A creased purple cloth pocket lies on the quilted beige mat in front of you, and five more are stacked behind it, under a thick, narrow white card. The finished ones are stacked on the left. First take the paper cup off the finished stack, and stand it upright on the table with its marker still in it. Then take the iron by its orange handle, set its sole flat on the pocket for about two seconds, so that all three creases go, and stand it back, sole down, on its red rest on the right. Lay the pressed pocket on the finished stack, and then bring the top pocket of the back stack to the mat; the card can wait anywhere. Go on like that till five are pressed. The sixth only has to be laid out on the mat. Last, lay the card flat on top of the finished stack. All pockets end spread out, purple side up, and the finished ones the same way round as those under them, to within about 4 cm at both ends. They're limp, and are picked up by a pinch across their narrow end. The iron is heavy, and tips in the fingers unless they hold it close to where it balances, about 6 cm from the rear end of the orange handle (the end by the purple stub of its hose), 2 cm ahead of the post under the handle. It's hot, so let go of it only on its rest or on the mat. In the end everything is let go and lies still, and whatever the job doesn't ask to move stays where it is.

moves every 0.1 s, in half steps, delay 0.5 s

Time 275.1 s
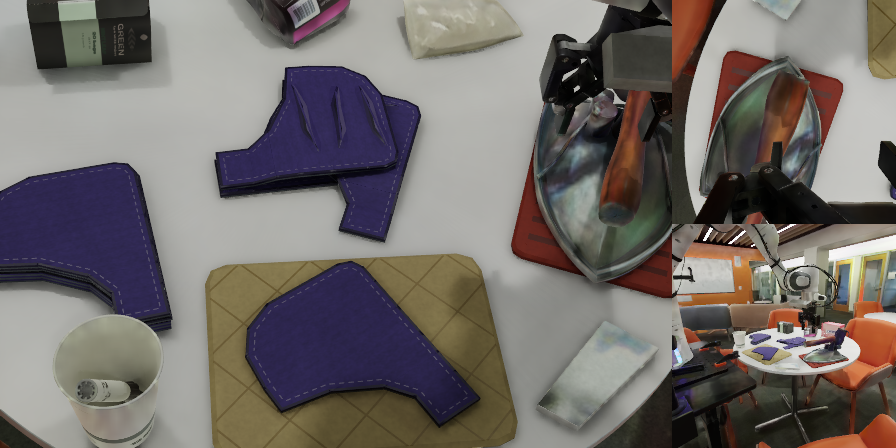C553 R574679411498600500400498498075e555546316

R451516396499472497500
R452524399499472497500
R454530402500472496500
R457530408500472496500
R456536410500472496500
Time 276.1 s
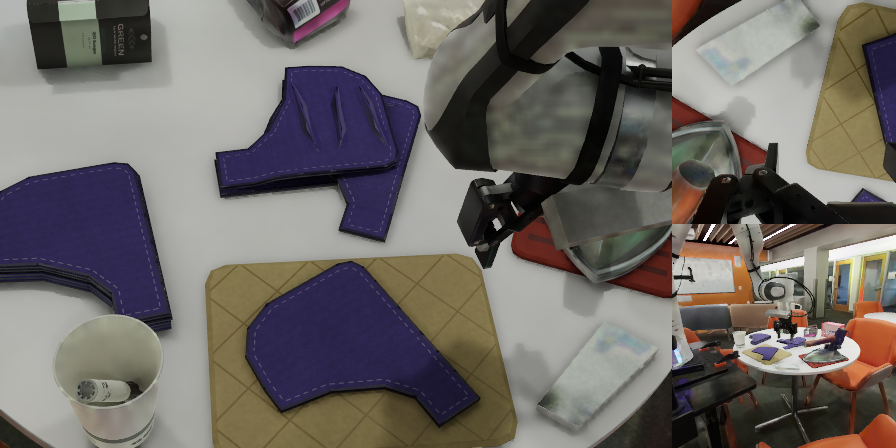C553 R556692385499600500406499467081e551540311

R462554430501474498500
R468550437501476498500
R473544445499478497500
R483528458499482497500
R489522465499488497500
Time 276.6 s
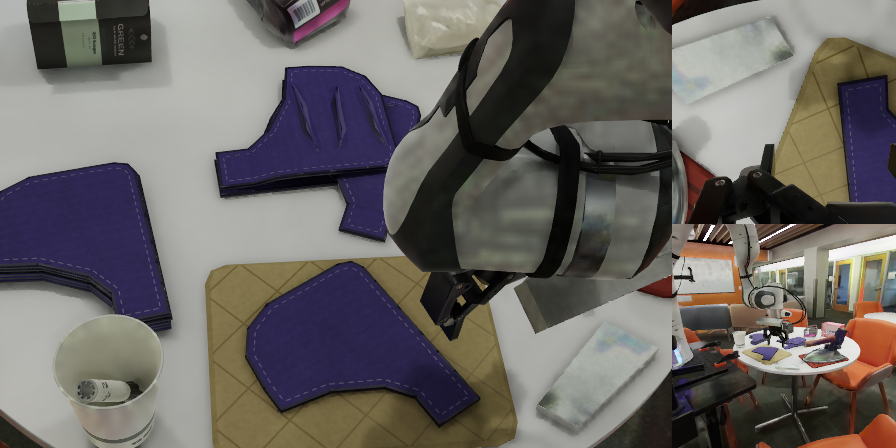C553 R549702374499600500412499452086e550542313

R495518472501492498500
R496516474501494498500
R498516475499494497500
R497510477499494497500
R497510481499494497500
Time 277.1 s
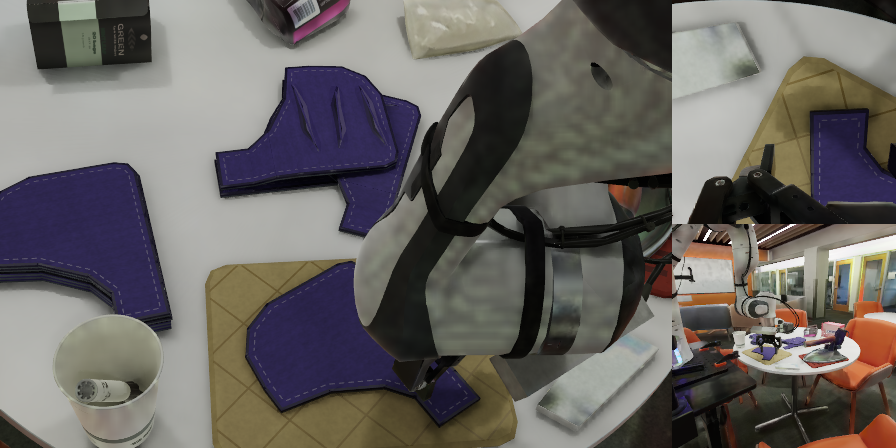C553 R544712368499600500417499444086e548547318

R500510485
R501508487
R501508487
R501508487
R502504486
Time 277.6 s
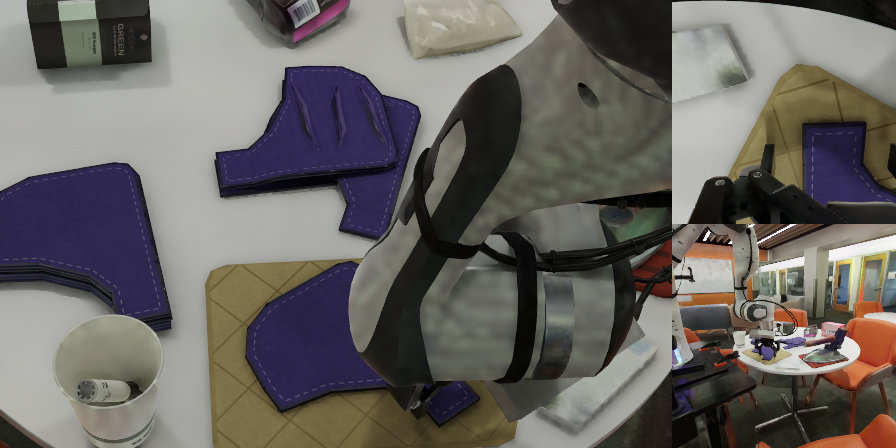C553 R543715366499600500418499443086e548550320

R502500486
R502496486
R503492488
R503492488
R501492487
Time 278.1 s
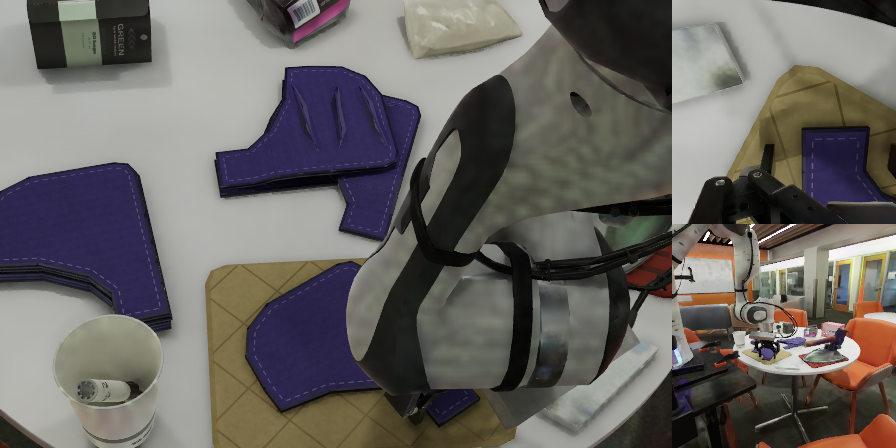C553 R543718366499600500418499443086e548552322

R501492487
R501492487
R499490491
R501490494
R499490497
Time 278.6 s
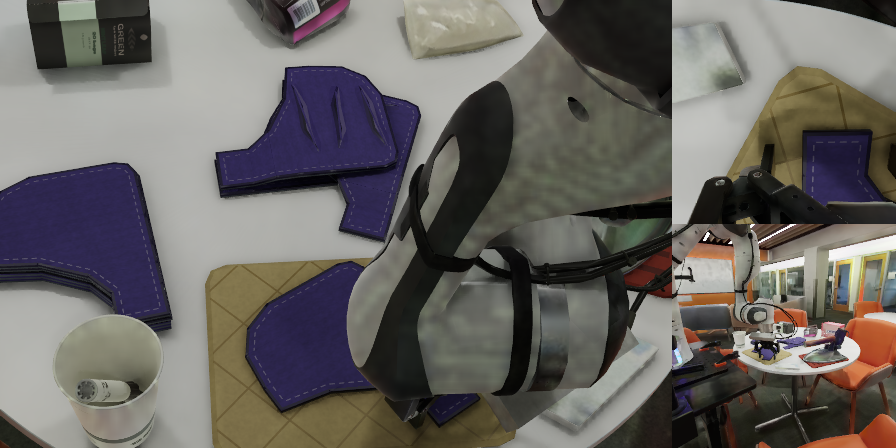C553 R543719366499600500419499441086e547553322

R500492500
R500494500
hold
hold
hold
